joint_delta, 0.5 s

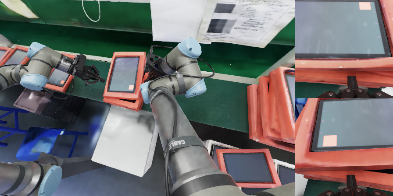R joints -60 -118 -96 -42 124 -64, 585 -49 144, -8 61 -79, 99 13 0, 0. L joints -79 -102 -115 -53 53 92, 547 206 138, 10 -61 -79, -99 -16 0, 0. Camera 274 -212 739, 34 21 -92, 25 -96 -12

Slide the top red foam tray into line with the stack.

R504494506499501496500 L493495500509500493501
